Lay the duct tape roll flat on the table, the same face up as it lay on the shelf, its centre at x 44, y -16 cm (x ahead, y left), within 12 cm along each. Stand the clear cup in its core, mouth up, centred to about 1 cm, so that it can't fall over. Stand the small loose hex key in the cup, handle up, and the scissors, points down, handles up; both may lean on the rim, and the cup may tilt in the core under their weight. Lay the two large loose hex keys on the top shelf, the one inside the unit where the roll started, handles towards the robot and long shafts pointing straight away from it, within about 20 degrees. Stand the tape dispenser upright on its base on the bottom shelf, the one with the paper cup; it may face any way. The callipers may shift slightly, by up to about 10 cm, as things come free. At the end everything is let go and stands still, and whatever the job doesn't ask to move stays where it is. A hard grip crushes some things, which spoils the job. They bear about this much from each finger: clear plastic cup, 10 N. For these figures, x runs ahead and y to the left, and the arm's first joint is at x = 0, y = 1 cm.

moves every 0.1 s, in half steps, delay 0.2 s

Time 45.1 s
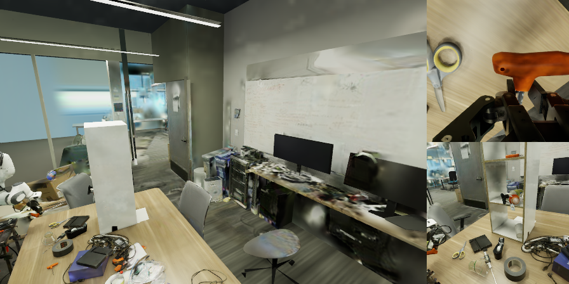C514 R112762646509596527406499534019e095605586

hold
R499504503
R499506503
R502506504
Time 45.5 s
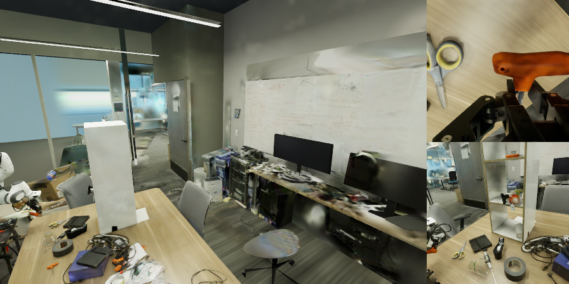C514 R112759645509596528406499533019e095603584

R502506504
R502506504
R502506504
R502506504
R502506504
R502506504
R502504504
R503504505
R503502505
hold
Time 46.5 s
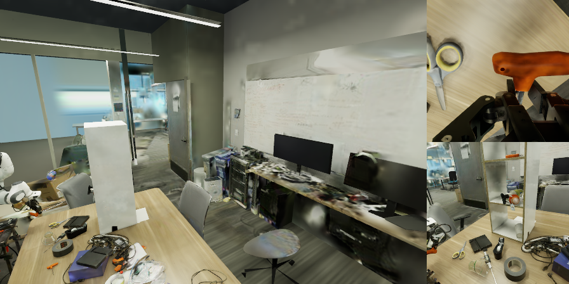C514 R112760645509596527406499533019e095604584

hold
hold
hold
hold
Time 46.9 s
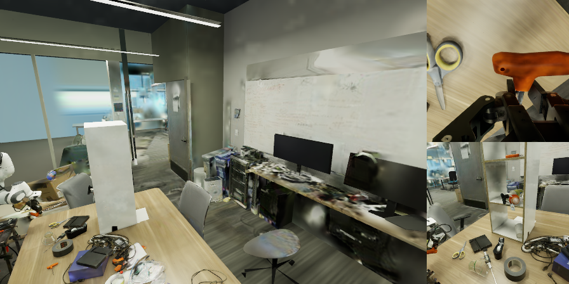C514 R112761646509596527406499533019e095604584

R516468492501504497490
R532438487501508497490
R558386477502518499490
R574344465499528503490
R584310452496536506490
R586294442495540509490
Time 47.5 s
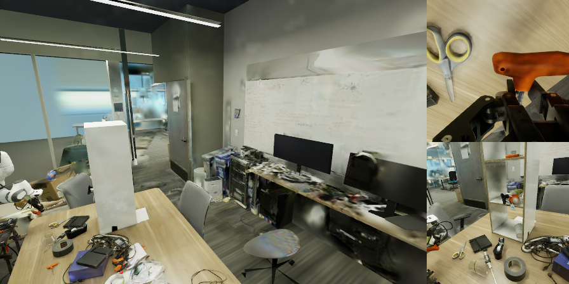C514 R118755647511595528407500537019e096600579

R580290436493540510490
R572296433493538508490
R567304435494534507490
R568308442496532506490
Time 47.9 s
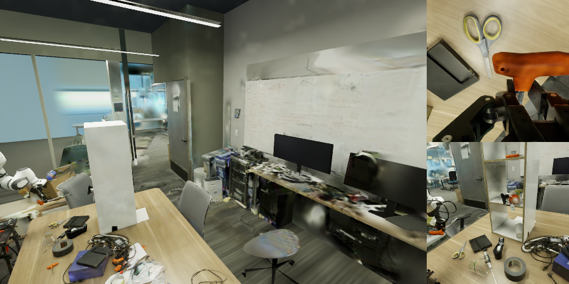C514 R134728643514596523417498556019e095587554

R571312449497532504490
R574314454499532503490
R575316458500530500490
R578318459501528497490
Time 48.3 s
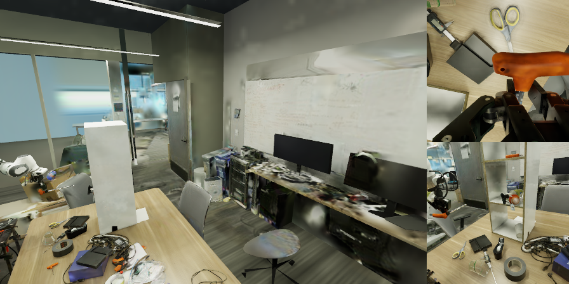C514 R147700635516597519426499568019e087582532

R581320460504524494490
R584322458505522491490
R587322459506518489490
R587322459505516487490
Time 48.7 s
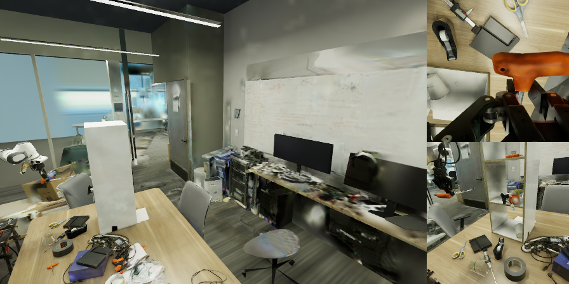C514 R160673630521596519436499576019e081582522

R594324465507514486490
R600328473508510483490
R617344491508508483490
R634358508508506483490
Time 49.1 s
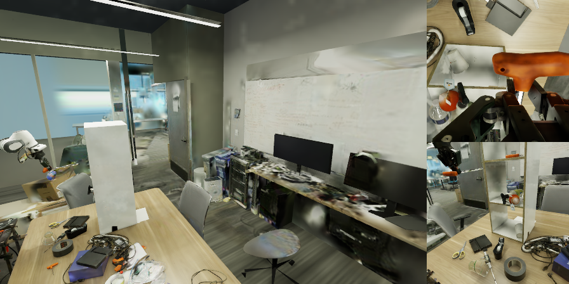C514 R175646625529593522443499582019e078582518

R656394540504504485490
R675422566503504488490
R686460594501502488490
R691484616502500490490
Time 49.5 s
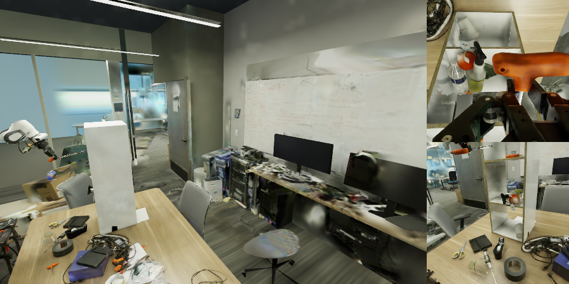C514 R193624625539588527447498585019e083582523

R690498627502498490490
R687504631505496491490
R667508621505496496490
R650512608504496498490
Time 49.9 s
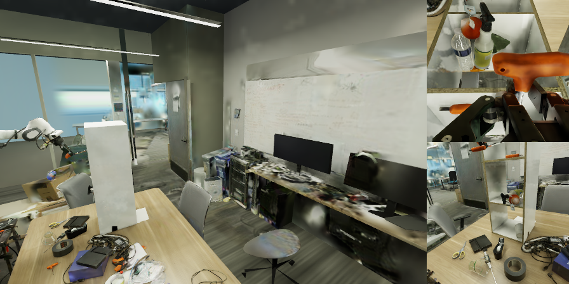C514 R218622637545585526449501586019e099584540

R632518597
R617526589500494504490
R594530578499494507490
R578532567499494507490
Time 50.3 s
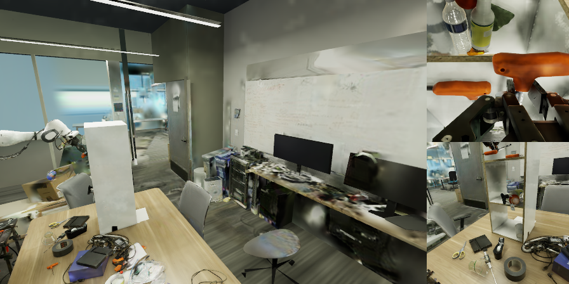C514 R240625649547584527449501586019e116594557

R555534556501494506490
R536532545502494504490
R520520533504494503490
R507510523504494503490
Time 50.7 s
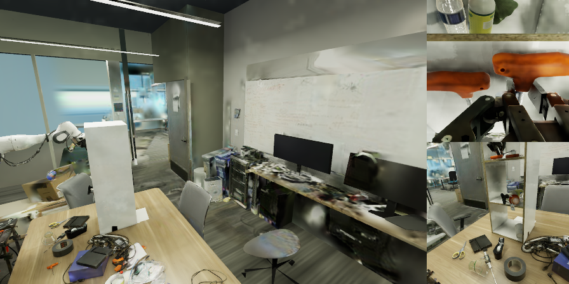C514 R252632657546585525449502586020e129607567

R497506517504494505523
R493504514503494505523
R493504514503494505523
R493506512503494505515
